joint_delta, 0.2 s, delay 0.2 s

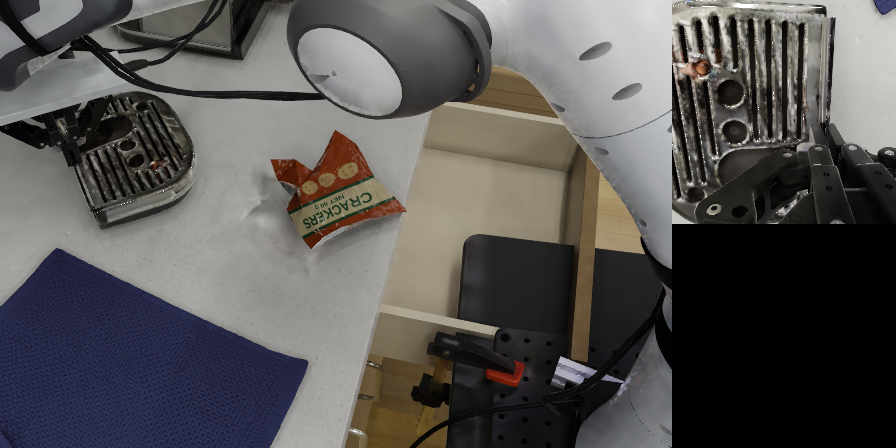R joints -10 44 -13 -82 12 125 26, 251 675 244, -1 -1 -100, -58 81 0, 7. Camera -391 252 968, 62 10 -77, 16 -99 0

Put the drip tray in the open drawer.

R509451490492490469515493
